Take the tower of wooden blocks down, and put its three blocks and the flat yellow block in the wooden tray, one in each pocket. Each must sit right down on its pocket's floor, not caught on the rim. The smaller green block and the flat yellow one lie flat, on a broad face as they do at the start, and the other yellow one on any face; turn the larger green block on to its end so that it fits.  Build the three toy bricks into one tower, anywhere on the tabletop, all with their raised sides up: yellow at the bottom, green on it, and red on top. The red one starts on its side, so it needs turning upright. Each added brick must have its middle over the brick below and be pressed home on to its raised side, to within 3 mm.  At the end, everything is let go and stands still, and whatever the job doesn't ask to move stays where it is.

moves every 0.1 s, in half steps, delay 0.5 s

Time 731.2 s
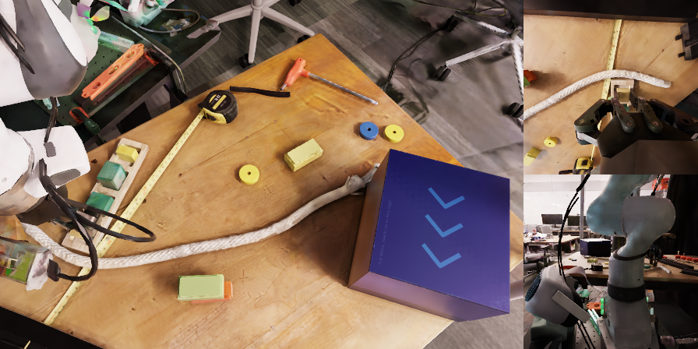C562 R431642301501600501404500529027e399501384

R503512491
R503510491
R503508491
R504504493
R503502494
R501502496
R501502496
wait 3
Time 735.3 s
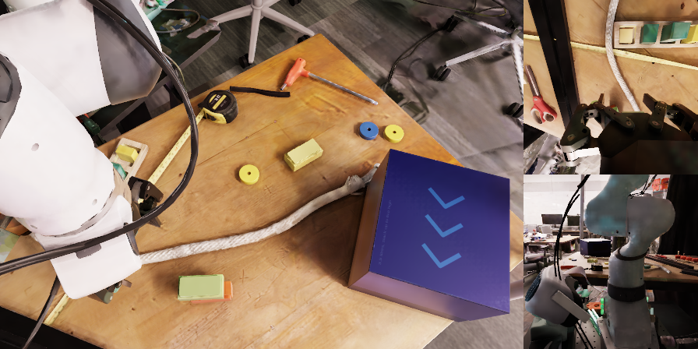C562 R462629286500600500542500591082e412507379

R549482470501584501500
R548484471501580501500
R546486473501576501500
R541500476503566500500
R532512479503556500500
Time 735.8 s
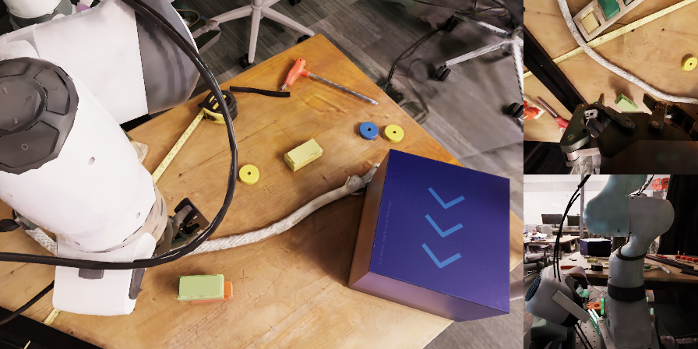C562 R472628282500600500582500557082e418511377

R517522483503536500500
R507528487501520501500
R500518492501510501500
R499504493
R501494493
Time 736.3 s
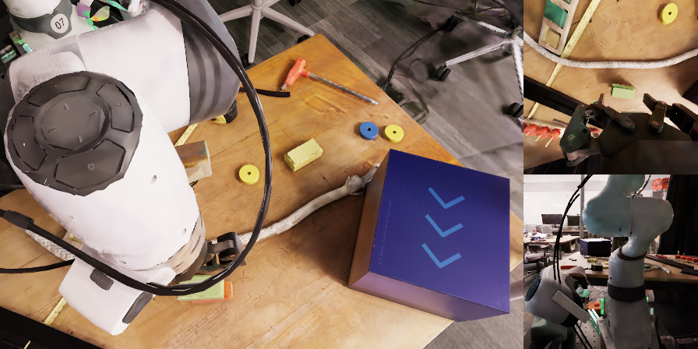C562 R481628278501600499599500514082e424516374

R501486493
R500486494
R499488496
R499490499
R499492501
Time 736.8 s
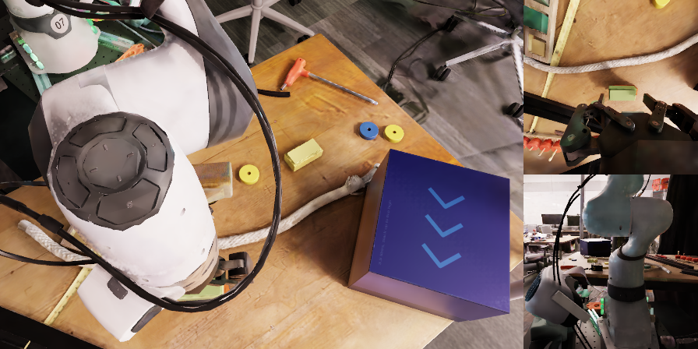C562 R482633277499600501600501506082e427519372

R500494503
R499496504
R499496504
R496496504
R496496504
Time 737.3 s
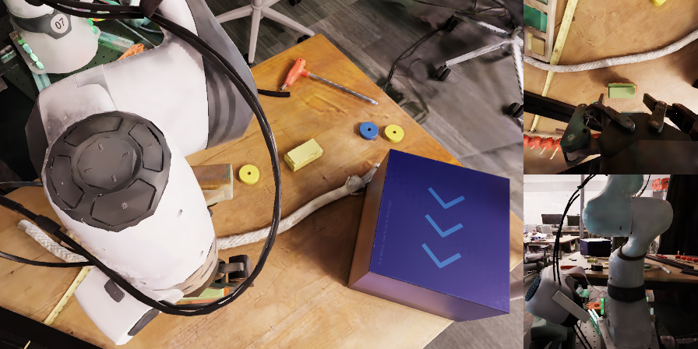C562 R482632276500600500600500505082e427519372

R496496504
R499498504
R499498504
hold
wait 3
R499514501
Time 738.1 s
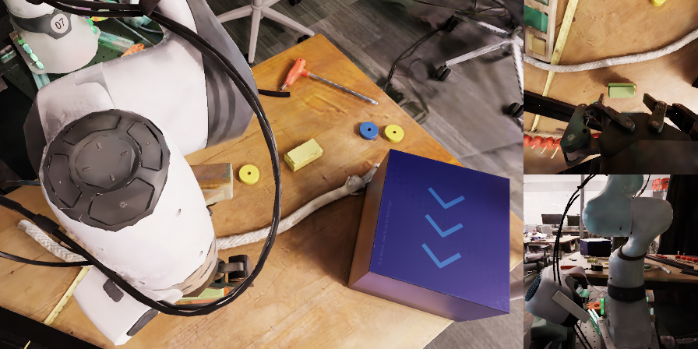C562 R482631276500600500600500505082e427519372

R500526503
R500538503
R501548499
R504546496
R507544490
R508534489
R510524487
R510518487496498496500
R510514487496498496500
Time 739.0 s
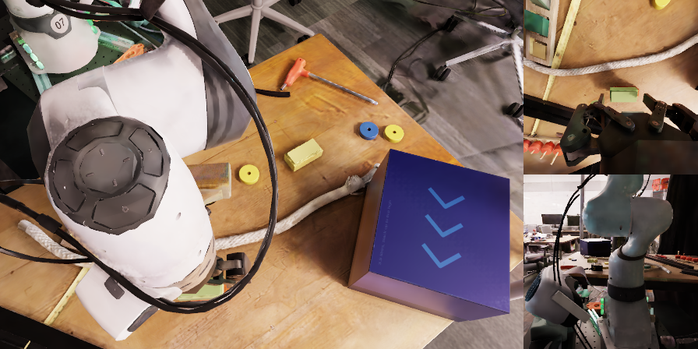C562 R481635278499600502600501504082e427519372

R510514487496498496500
R508514486494496497500
R507514490
R504512493
R503508497
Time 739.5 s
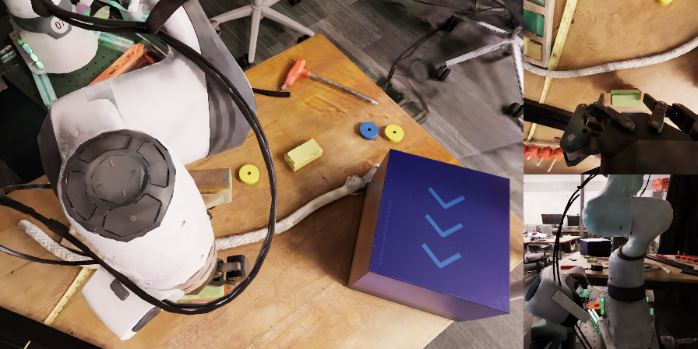C562 R481637278499600502600501504082e428520372

hold
hold
R499496499
R499496499
R499496499
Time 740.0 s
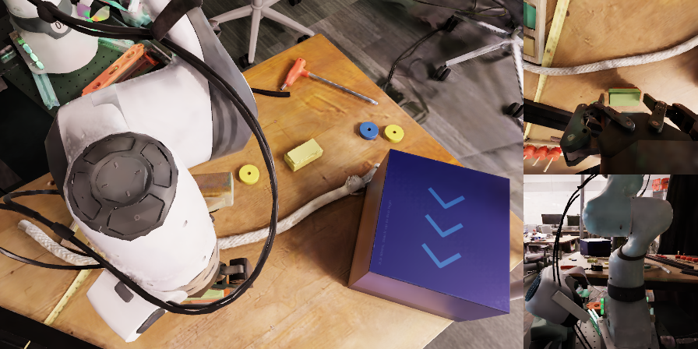C562 R482639277500600500600500505082e428521371

R499496499
R500496500
R500496500
R501496501
R501496501
R500496500
R500496500
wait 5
R499500501501500501460
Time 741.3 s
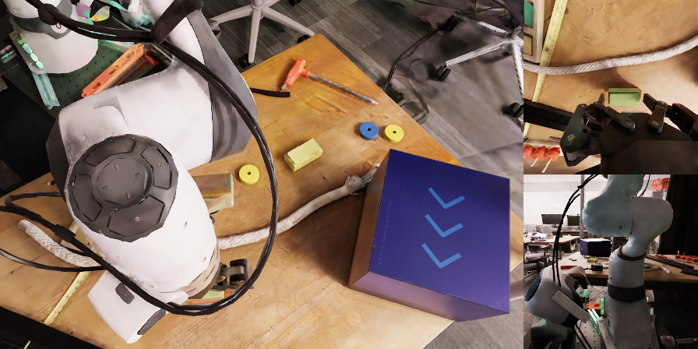C562 R482639276500600500600500505082e428521371

R499500501501500501460
R499500501501500501460
R499500501501500501460
R499500501501500501460
R499500501501500501460
R501482501501500501460
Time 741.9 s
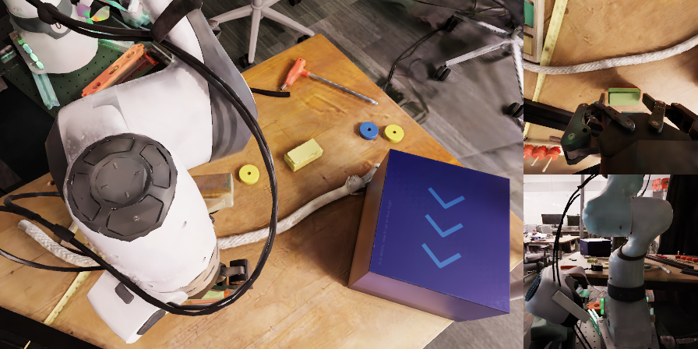C562 R482639276500600499600500505071e428521371

R503466500
R521456530500494500490
R539452558500486500490
R562464600499476501490
R578480632497470503490
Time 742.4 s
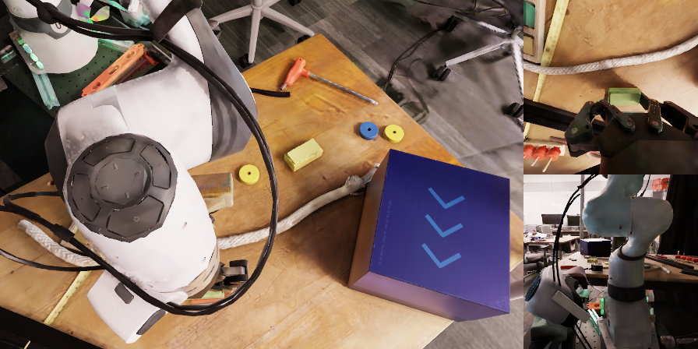C562 R482639277500600500600500505064e428521372

R583494652497466503490
R582502656496464501490
R579504651494464500490
R575502644493466499490
R573502639493466499490
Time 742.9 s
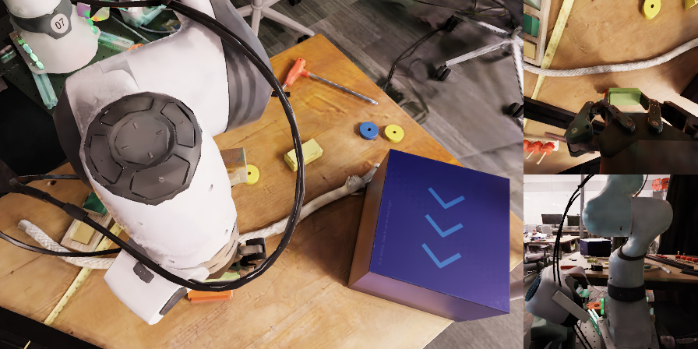C562 R491632286501600502599499514064e428518376

R575502638493466499490
R566504621493470499490
R559508606493474499490
R540520573491480497490
R526530548491486497490
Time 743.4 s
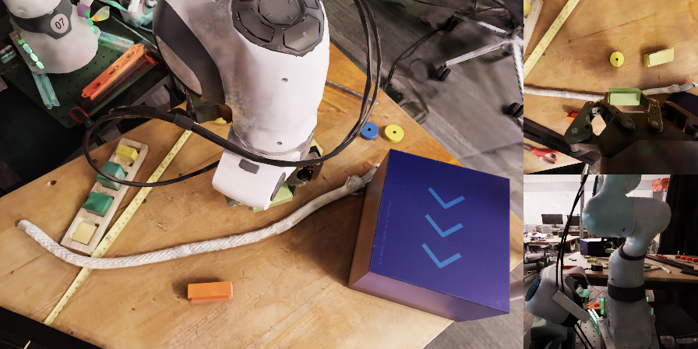C562 R510632316500600503593499537064e431513386

R510538521493494499490
R501542504493498499490
R499540493493500499490
R500538492493500499490
R500528492493500499490
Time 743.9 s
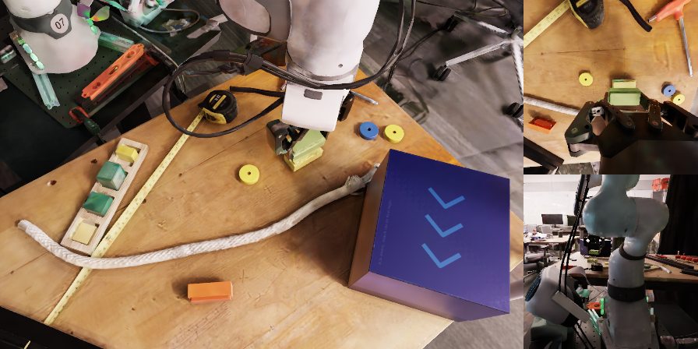C562 R522633337500600502585499553064e433512392

R503522491493500499490
R503516491494500497490
R503512491494500497490
R501512493494500497490
R501512493494500497490
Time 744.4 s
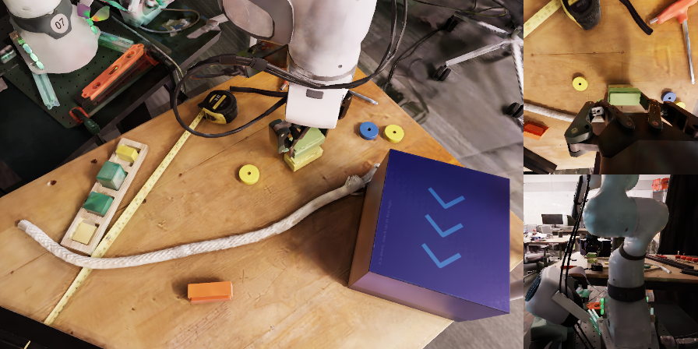C562 R522638338499600502584499554064e434513392

R500512494
R499510496
R500506497
hold
hold
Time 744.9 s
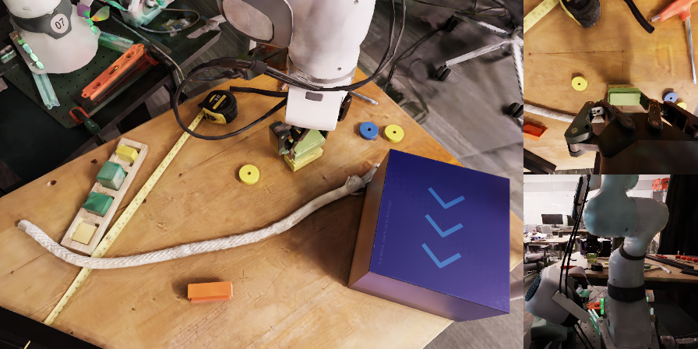C562 R523639338501600501584499554064e435513392

hold
hold
hold
hold
R500502500
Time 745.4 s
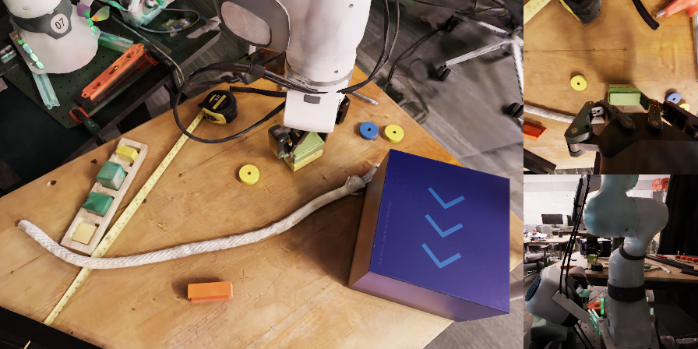C562 R522640337501600500584500555064e435513392

R503504500
R503506500
R503510500
R503512500
R503514500
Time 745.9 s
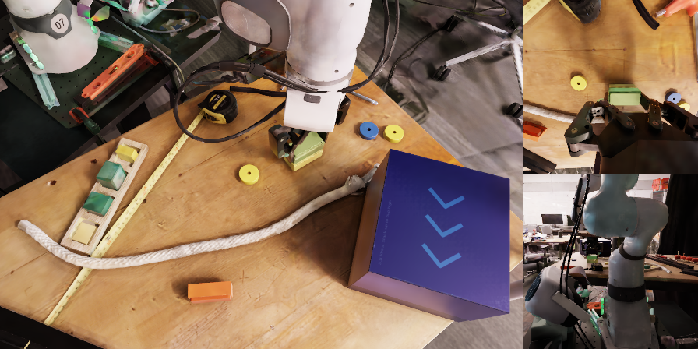C562 R522640337501600499584500554064e435514392

R503518500
R503524500
R501522501
R500530500
R500538500
R500538500
R499546501
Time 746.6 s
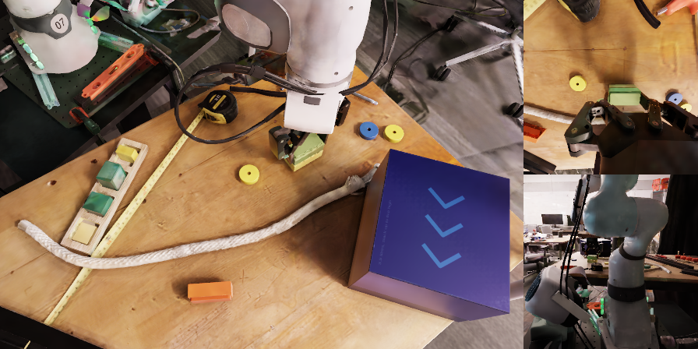C562 R523641337501600499584500554064e436514392

R499552501
R499548501
R497554503
R497562503
R497562503
R497562503
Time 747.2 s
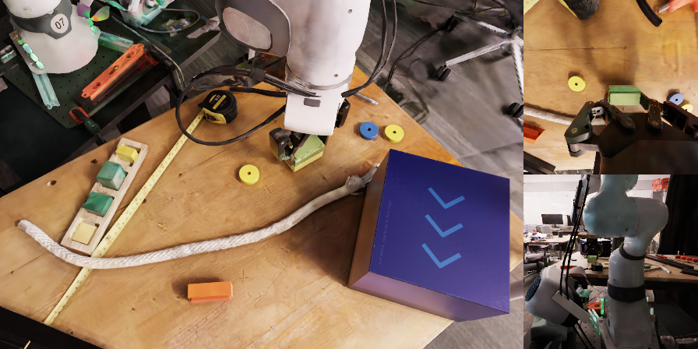C562 R523642337501600499584499554064e436514392

R497562503
R497562503
R497562503
R497562503
R497562503
R497562503
R497562503
R499530501
R500498500
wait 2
R500498500503500503519
R499498501503500503519
R500498503503500503519
R501498501503500503512
R501482501501500501505
R501468501
R486454477500504500500
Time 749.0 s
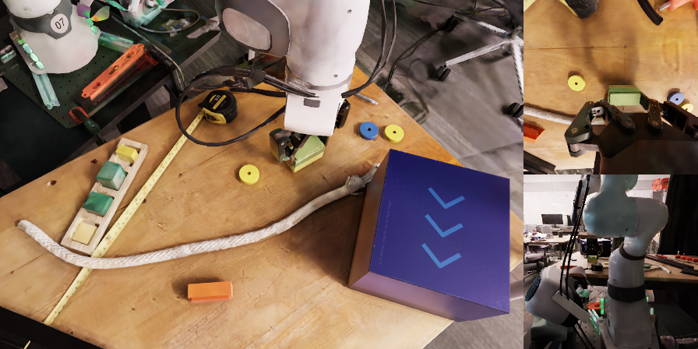C562 R523642337501600499584500554074e436514392

R467442454500510500500
R440448419500520500500
R420458393503526500500
R407474378504532499500
R406484371506534497500
